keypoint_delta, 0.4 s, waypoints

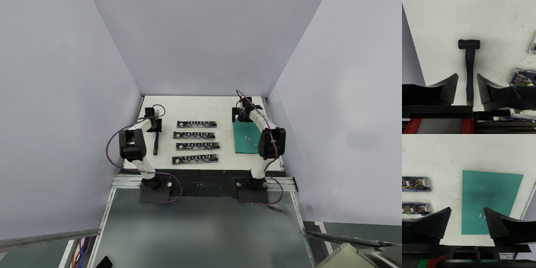R 278 840 601, -1 86 51, 100 1 1, 84. L -357 908 562, -15 88 46, 99 14 6, 50. Camera 967, -1 86 50, 100 1 0

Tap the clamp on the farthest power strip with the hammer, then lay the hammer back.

R500500500495500500504500500 L499452497533509496462496493
